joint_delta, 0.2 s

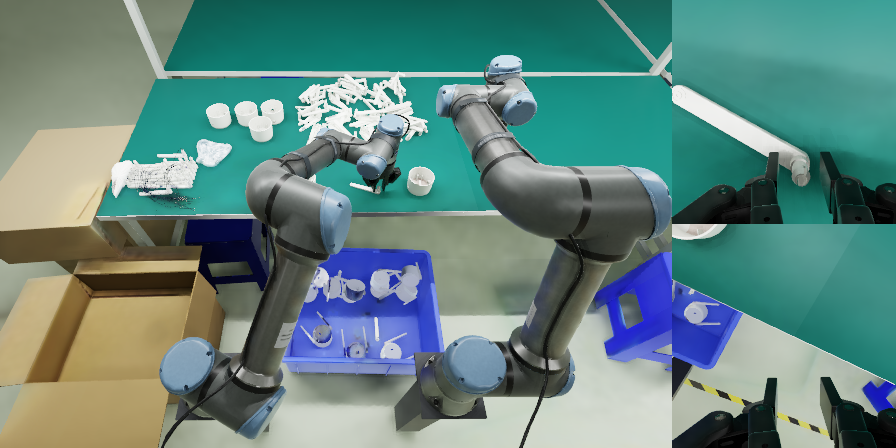R joints -90 -112 -81 -83 82 -30, 608 -480 900, -12 -14 -98, 50 -86 6, 31. L joints -117 -141 -64 -61 93 -38, 660 -169 718, 9 1 -100, 18 -98 1, 30. Camera -199 -3 1726, 57 -1 -82, -1 -100 1

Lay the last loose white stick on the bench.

R500500500500500500499 L498519501479500498501
